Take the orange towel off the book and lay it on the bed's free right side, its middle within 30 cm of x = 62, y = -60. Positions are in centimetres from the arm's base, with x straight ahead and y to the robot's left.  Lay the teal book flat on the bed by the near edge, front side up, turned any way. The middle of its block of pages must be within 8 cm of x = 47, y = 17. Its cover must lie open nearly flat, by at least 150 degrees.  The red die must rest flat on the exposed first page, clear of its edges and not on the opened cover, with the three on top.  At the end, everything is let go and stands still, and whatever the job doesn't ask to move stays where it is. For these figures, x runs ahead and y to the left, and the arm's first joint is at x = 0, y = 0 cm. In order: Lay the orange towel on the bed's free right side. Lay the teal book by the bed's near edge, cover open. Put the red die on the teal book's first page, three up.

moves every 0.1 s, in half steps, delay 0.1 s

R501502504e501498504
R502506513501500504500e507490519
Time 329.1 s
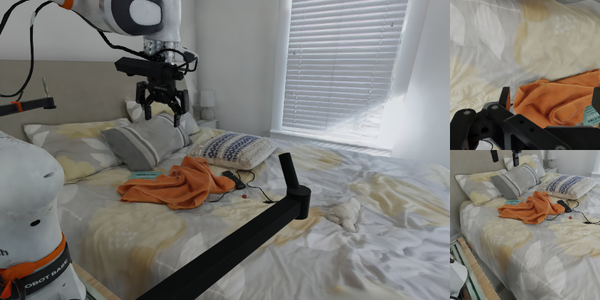C519 R453542419489598513407485533089e385469317

R504516530501500511500e516480540
R508526552503502518500e526470568
R516536573503502524500e540460599
R530548592506502529500e556454629
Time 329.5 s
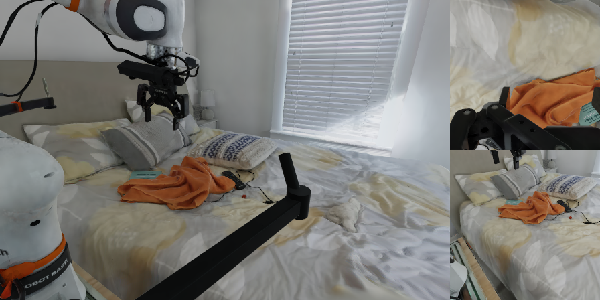C519 R452545423482597515409478534089e388467322

R540562607507504533500e575456653
R551580619510506538500e597464670
R559596627513508541500e617478678
R567612634517512542500e638496679
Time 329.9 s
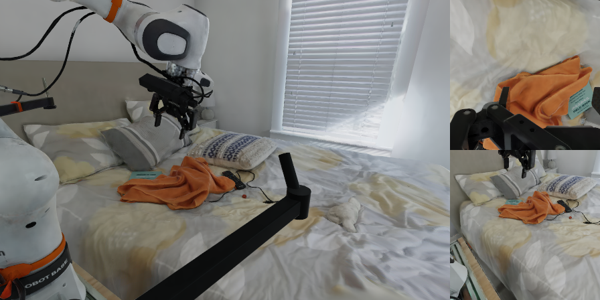C519 R455556438466592521416460536089e398462341

R575626636521516543500e653518675
R580640633525520545500e665540664
R582650628527524543500e673562650
R585656618528528541500e674582632
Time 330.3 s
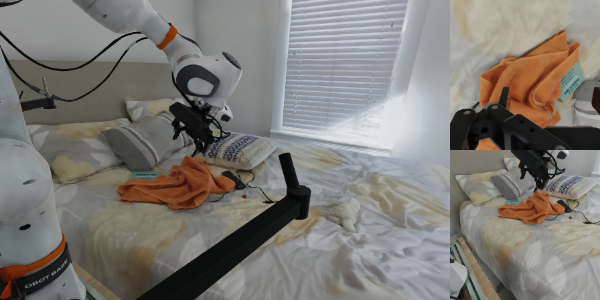C519 R463576455449579535431439539089e418465363

R585658608528532539500e672600610
R582656597529534537500e664612589
R577648585528536533500e650618571
R573638571525536528500e633618551
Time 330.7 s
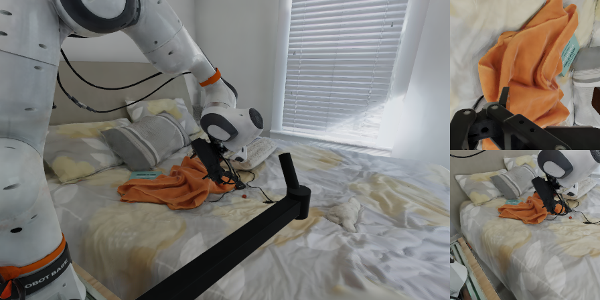C519 R472600467443562553453422541089e440478377

R566622561522534523500e613610535
R556602550520530518500e591598522
R548576541517524513500e569580512
R539548532512518508500e546556505
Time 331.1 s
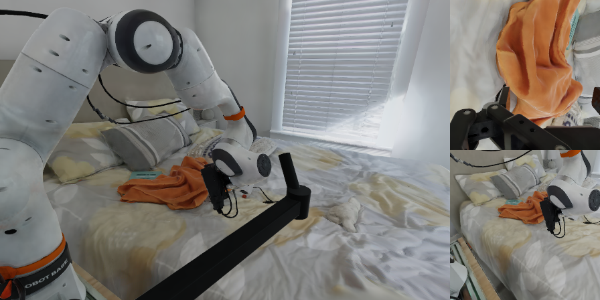C519 R479619473445551567470414541089e454491383

R530520525510512503500e527532501
R523500521506506500500
R518490518505504497500
R515488515505504497500
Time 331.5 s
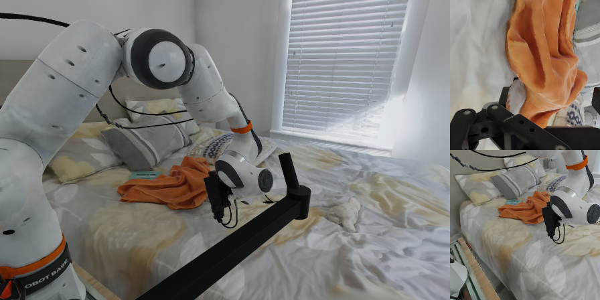C519 R481622475447548570473412540089e458496384

R511490512
R510492507
R509494505
R506496502
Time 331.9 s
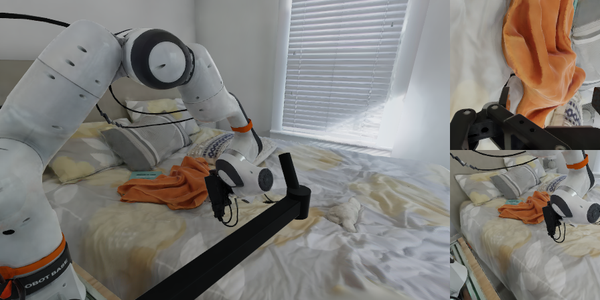C519 R482621476448547571473412539089e458496384

R504498501
hold
hold
hold
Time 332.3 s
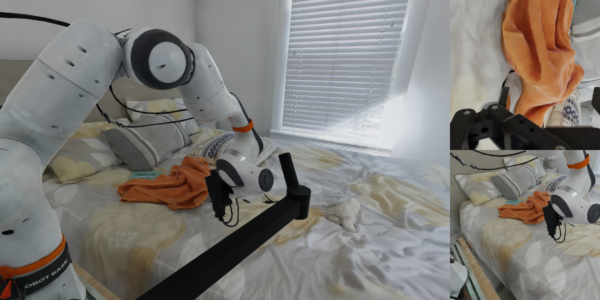C519 R482621476448547571473412539089e458496383

hold
R493516519500500500482
R489532538500500500482
R483546551500498500486
R484554556
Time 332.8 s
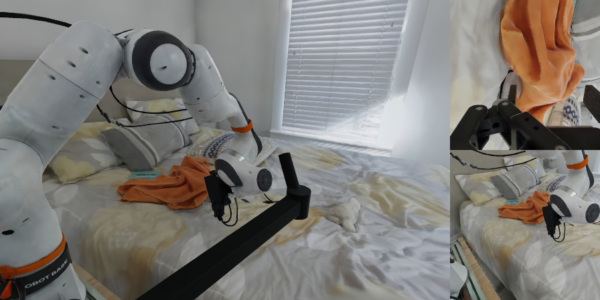C519 R481623479449547572473412538071e459498385

R489548547
R490542541
R492534533
R494528529
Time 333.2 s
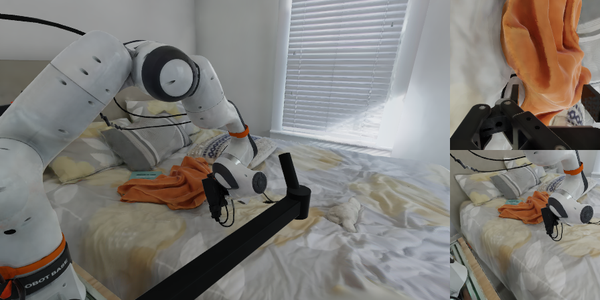C519 R479628485448547571473412538071e460503388

R495522524
R494520521
R493518519
R493518519
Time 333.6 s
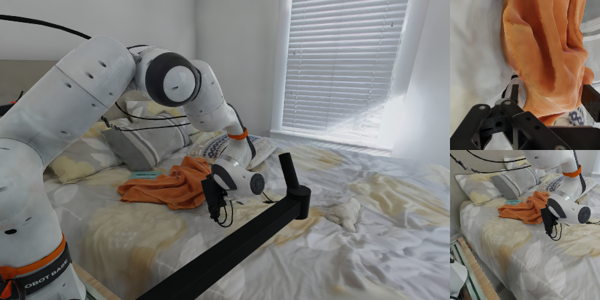C519 R477630488448547571473412538071e460505390

R490518520
R490520520
R494518515
R497514512
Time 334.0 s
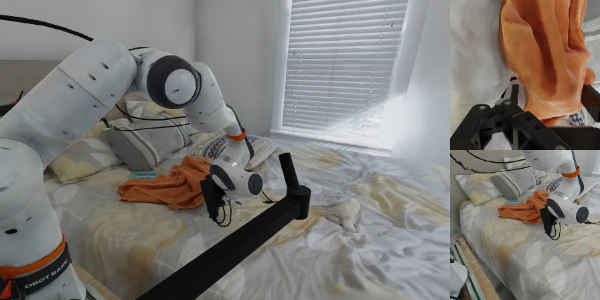C519 R476631490448547571473412538071e460506391

R498512508
R498510506
R498510506
R498510506
R498510506
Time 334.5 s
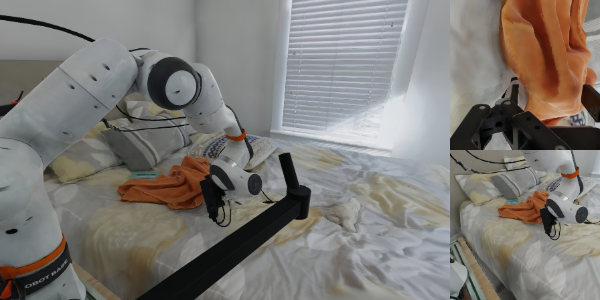C519 R476632490448547571473412538071e460506391

R499508504
R498506501
R498504499
R496502499
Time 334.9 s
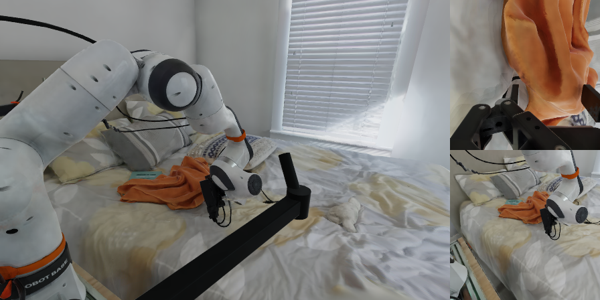C519 R476633491448547571473412538071e460507392

R496502499
R496502499
hold
hold
R493504502499500502460
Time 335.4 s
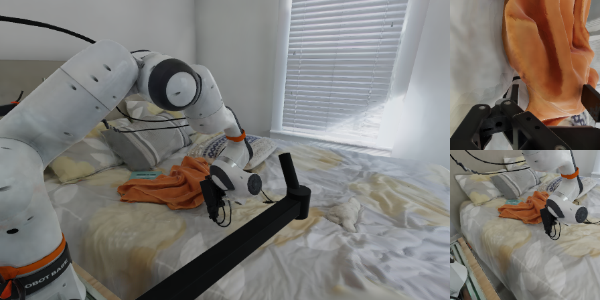C519 R476633491448547571472412538071e460507392

R492506506499500502460
R489508509499500502460
R493504510500500500460
R493502508500500500460
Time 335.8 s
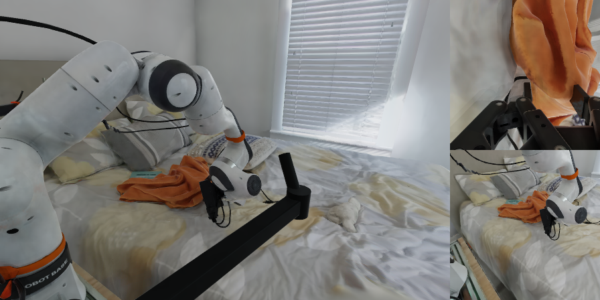C519 R476633492448547571473412538038e460508392

R492504506500500500463
R489506503498500499473
R489508501498498501483
R492506500498498499485
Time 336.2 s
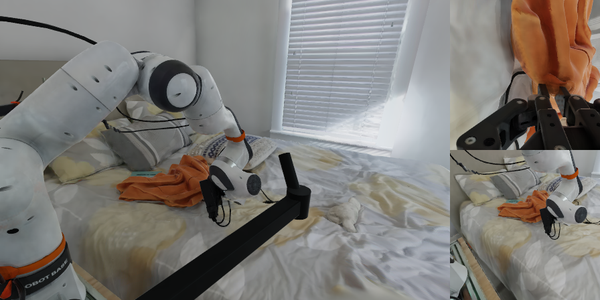C519 R476633492448547572473412538016e460508393

R492506500498500499485
R492506500498500499485
R492506500
R494506498
R494506498
R494506498
R494506498
R494506498
R494506498
R494506498
R494476500494500498490
R493446502493500496490
R493414504488500492490
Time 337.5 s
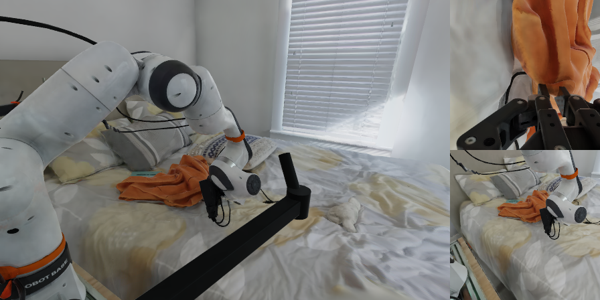C519 R476633493448547571472412538015e459506393

R491386502484500491490
R488360497479502488490
R486346492475502486490
R482338489471504483490
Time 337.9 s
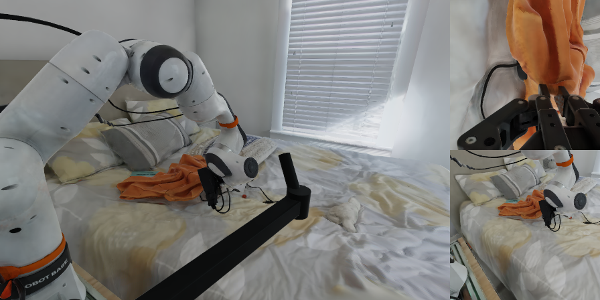C519 R475620497451554568467416543014e452497393

R481334486468504480490
R478334483467506478490
R476336483465508477490
R471338483464508475490
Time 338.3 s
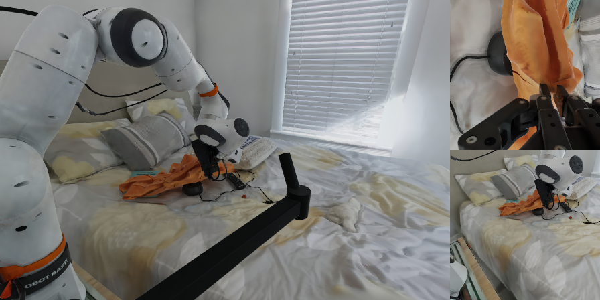C519 R471599501457568559458427554012e439483390

R471340485464510473490
R469342491465510471490
R469342493465512471490
R472342496467512470490
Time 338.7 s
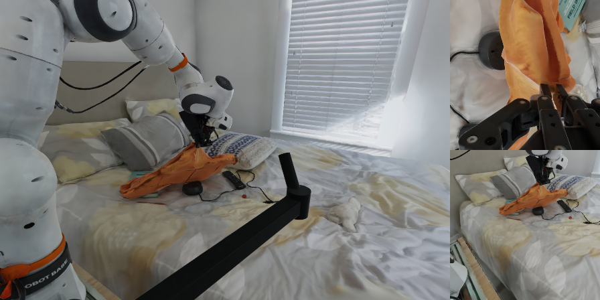C519 R465579504469583546449444566012e426474385

R475338501467512470490
R480332503469512470490
R487328502469512470490
R494326500469512470490
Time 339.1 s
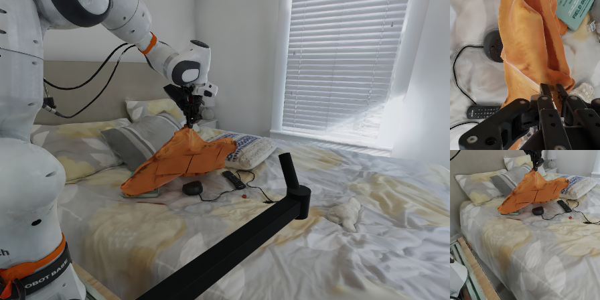C519 R458557508484593533443464573012e417469381

R501326498472512469490
R510324495473512469490
R518322495477512471490
R527320493482512470490
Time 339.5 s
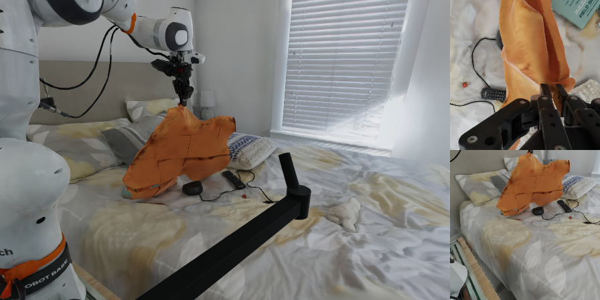C519 R453534509497598521439482577012e414469382

R533322495484512470490
R537322496487512471490
R538324497489512472490
R538372498493512481490
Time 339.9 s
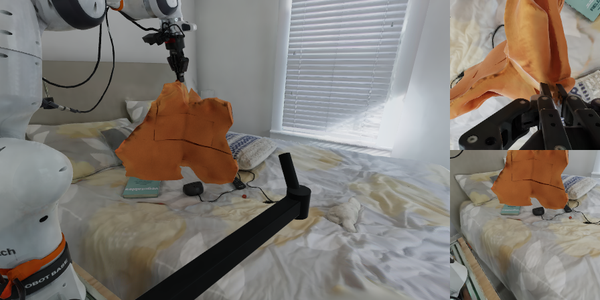C519 R453510508510599514437496578011e413471386

R537418500498514487490
R537458500498512491490
R538476497498512493490
R534478489498512493490
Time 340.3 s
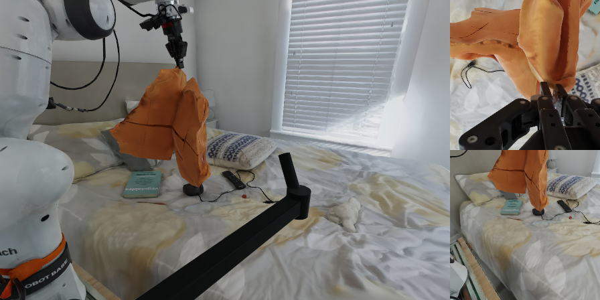C519 R454503510513598513438498578011e414474392

R532474484500512494490
R523472484502510494490
R514478487501506496490
R507488492
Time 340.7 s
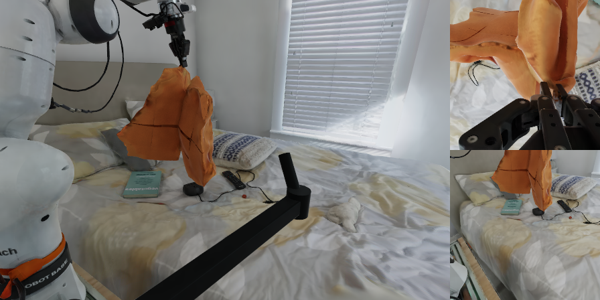C519 R458500508517598512442500581011e415475393

R502498494
R499502498
R499504498
R496504499
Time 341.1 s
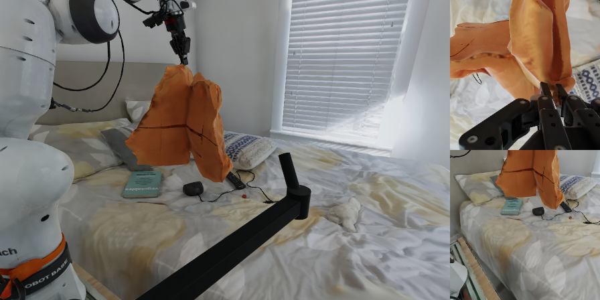C519 R458499508517598511442501582011e415475393

R496504499
R496504499
R496504499
R498504499
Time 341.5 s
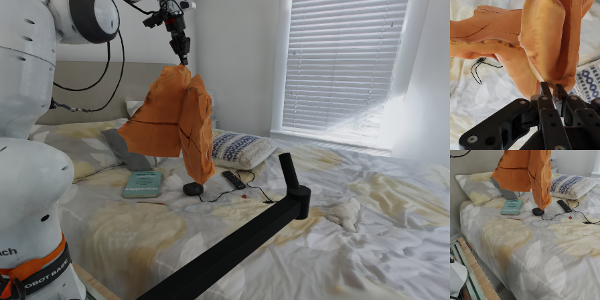C519 R458499508517598511442501582011e415475393

hold
hold
hold
hold
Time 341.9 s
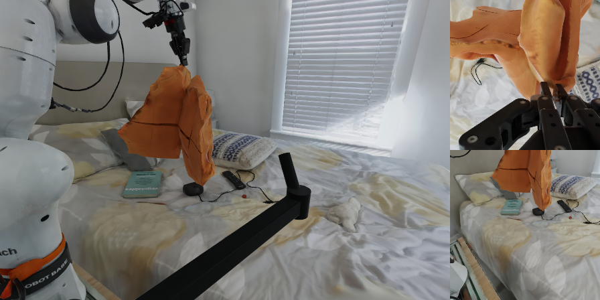C519 R458500508517598511442501582011e415475393

hold
hold
hold
hold
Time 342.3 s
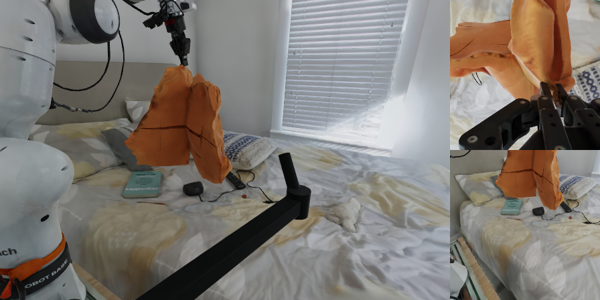C519 R458500508517598511442501582011e415475393

hold
hold
hold
hold
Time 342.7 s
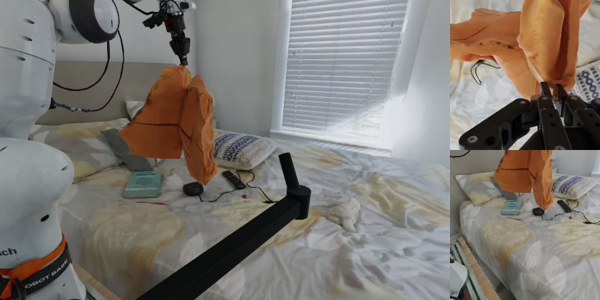C519 R458500508517598511442501581011e415475393

hold
hold
hold
hold
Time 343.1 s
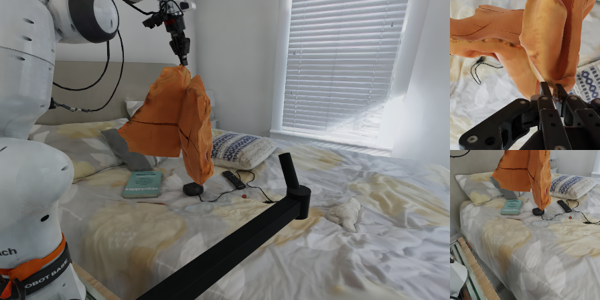C519 R458500508517598511442501581011e415475393

hold
hold
hold
hold
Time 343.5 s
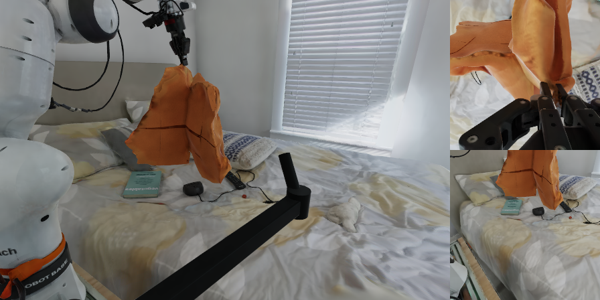C519 R458500508517598511442501581011e415475393

hold
hold
hold
hold
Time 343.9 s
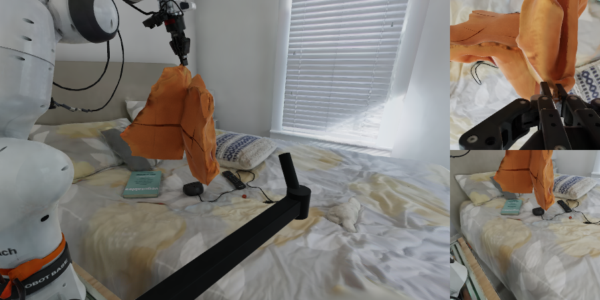C519 R458500508517598511442501581011e415475393

hold
hold
hold
hold
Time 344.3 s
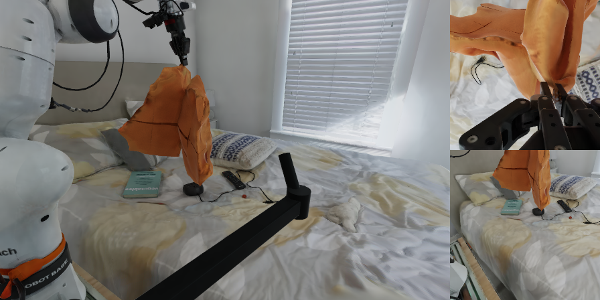C519 R458500508517598511442501581011e415475393

hold
hold
hold
hold
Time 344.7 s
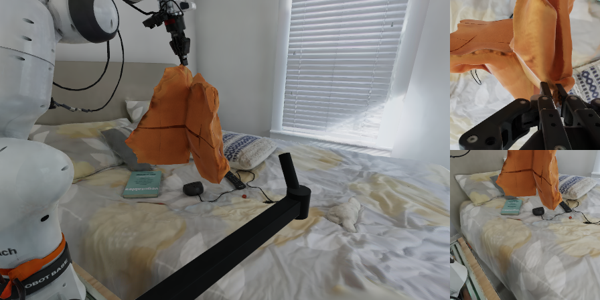C519 R458500508517598511442501581011e415475393

hold
hold
hold
hold
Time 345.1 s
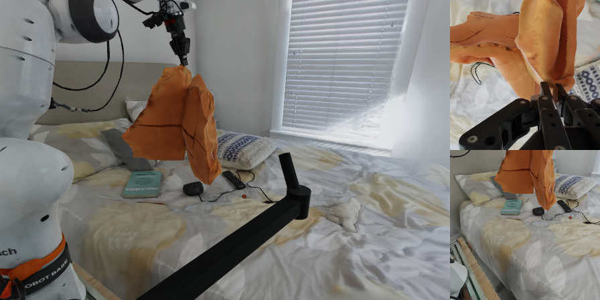C519 R458500508517598511442501581011e415475393

hold
hold
hold
hold
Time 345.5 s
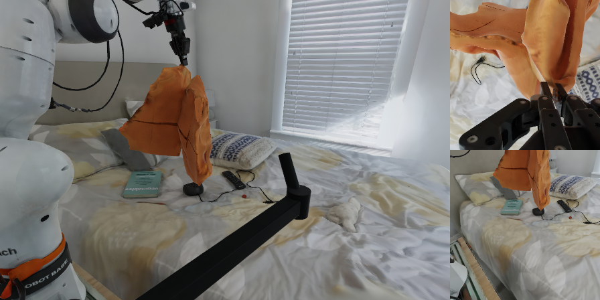C519 R458500508517598511442501581011e415475393

hold
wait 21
R513502499501504502490e504500499
R551508498506514502490e517504499
R610516492510530503490e535508500
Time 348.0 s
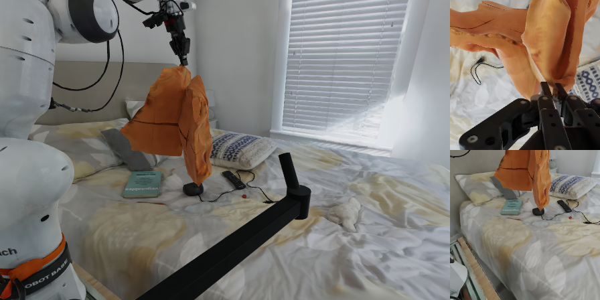C519 R459500508517598512443500582011e416475392

R680528483517548505490e557514498
R745544467523564507490e579520494
R798556440529580506490e595526488
R722546454521560506490e573522492
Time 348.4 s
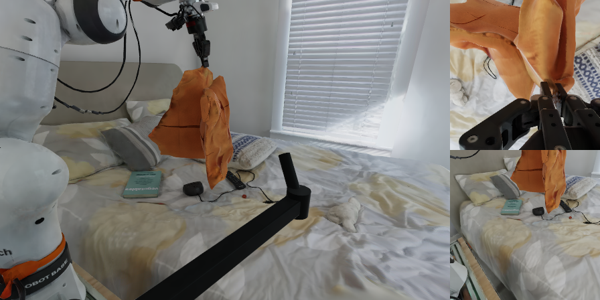C519 R492503502520597517470490595011e424477391

R738548427524566505490e580526483
R764548393530580504490e587528471
R702536415524562505490e567522476
R741544366530572504490e582528461
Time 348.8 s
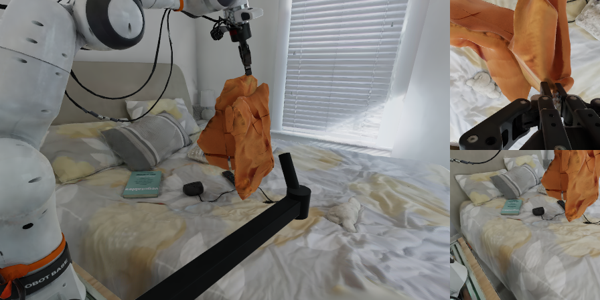C519 R532510486526595520505478597011e436480386

R771548320535586502490e590530447
R703536359529568502490e569524457
R723544311531574501490e575530443
R726546272535582500490e577532429
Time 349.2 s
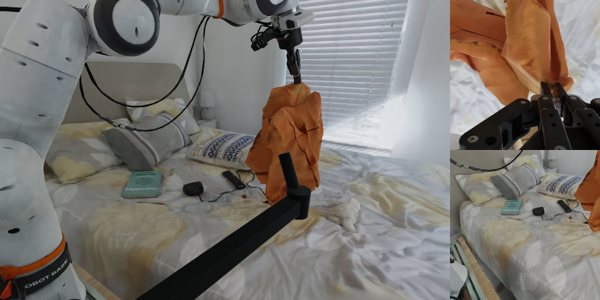C519 R569515459535591521541465584010e448483378

R666534327529564500490e557526446
R672538285532568497490e557528431
R661538266533572495490e553528424
R614528329526554495490e539522443
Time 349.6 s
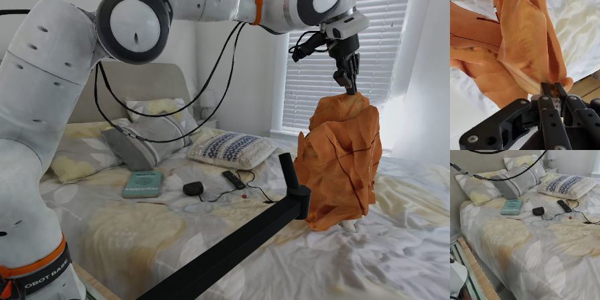C519 R598520423545587519568453557010e457487368

R606530312526552495490e537522438
R590528320526550495490e532522440
R576526330524548495490e527520443
R556520372520536495490e521516456
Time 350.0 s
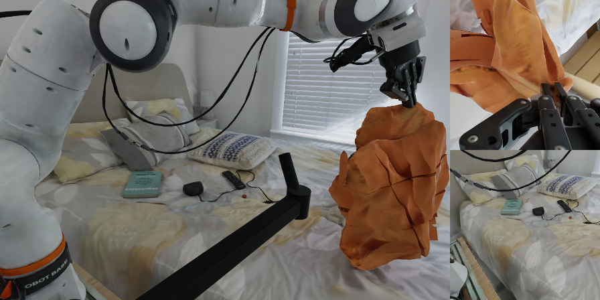C519 R613524390553584515578445531010e461489359

R531516436513520498490e514512475
R513510491511508499490
R504506522508502500490
R502506523506500500490
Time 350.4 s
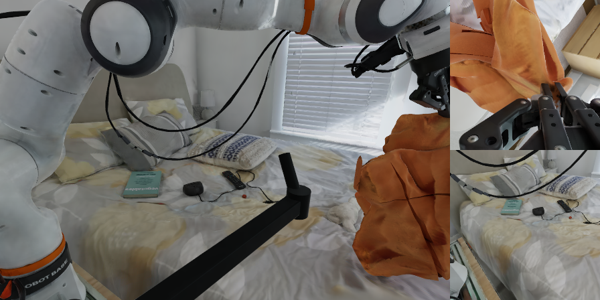C519 R617525380555582513579443522010e463490355

R504506516
R504508509
R504508507
R503508503
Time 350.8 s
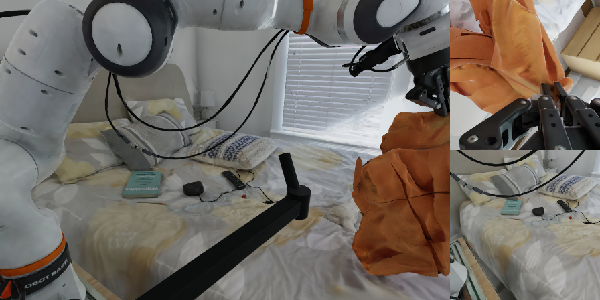C519 R617525382555582515579443521010e463490355

R502506501
R501504498
hold
hold
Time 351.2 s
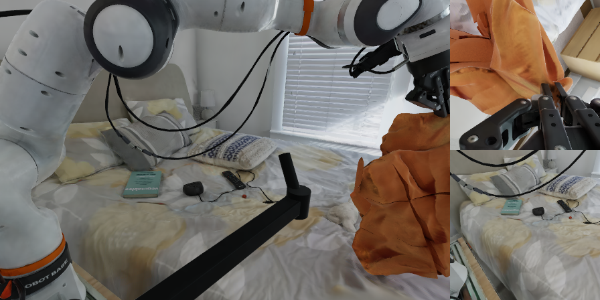C519 R617526382555582515579443521010e463490355

R475512499
R451522498499500502490
R424530497
R400532494498500508490
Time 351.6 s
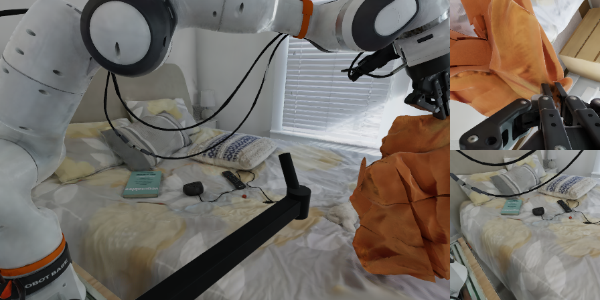C519 R616528382556581516579442520010e460487355

R386532492497500510490
R378530490497500510490
R374540489497500510490
R374548489499502510490
